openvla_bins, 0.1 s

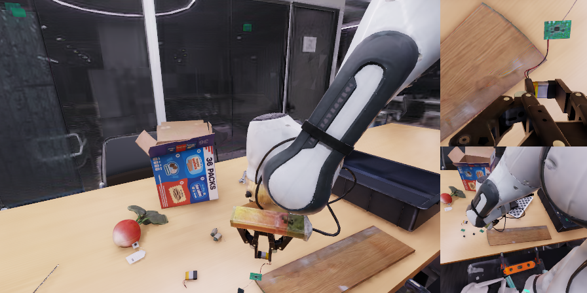R 107 266 531, 3 95 32, -96 -6 28, 30. Camera 506, -2 -95 -32

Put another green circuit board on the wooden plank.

140 128 129 128 137 131 0
